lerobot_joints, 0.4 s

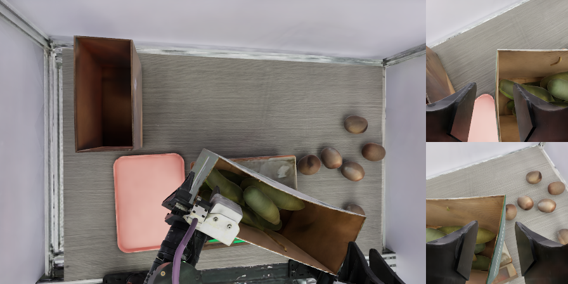R joints 63 81 110 -96 69 68, 228 -182 395, 90 -29 -32, -33 -94 -6, 49. L joints -22 85 106 -47 8 4, 372 142 383, 78 -45 -44, -50 -87 0, 49. Camera 455 204 852, -1 -17 -99, 0 -99 17
{"right_j1.pos": 62.8, "right_j2.pos": 80.8, "right_j3.pos": 110.5, "right_j4.pos": -95.9, "right_j5.pos": 69.5, "right_j6.pos": 68.2, "right_grip.pos": 55, "left_j1.pos": -21.5, "left_j2.pos": 84.7, "left_j3.pos": 105.7, "left_j4.pos": -47.3, "left_j5.pos": 7.9, "left_j6.pos": 3.7, "left_grip.pos": 56}

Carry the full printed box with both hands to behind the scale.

{"right_j1.pos": 59.4, "right_j2.pos": 81.4, "right_j3.pos": 103.6, "right_j4.pos": -96.1, "right_j5.pos": 67.6, "right_j6.pos": 74.0, "right_grip.pos": 44, "left_j1.pos": -21.7, "left_j2.pos": 81.6, "left_j3.pos": 95.0, "left_j4.pos": -38.8, "left_j5.pos": 7.6, "left_j6.pos": 3.3, "left_grip.pos": 44}
